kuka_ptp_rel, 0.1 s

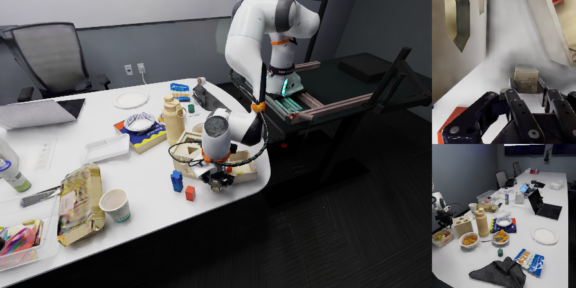R joints 32 61 9 -82 -17 137 -6, 524 422 27, -5 -10 -99, -82 58 -2, 30. Camera 710 888 732, -27 -68 -68, -93 36 0

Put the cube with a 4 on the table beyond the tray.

GRIP(0.0)
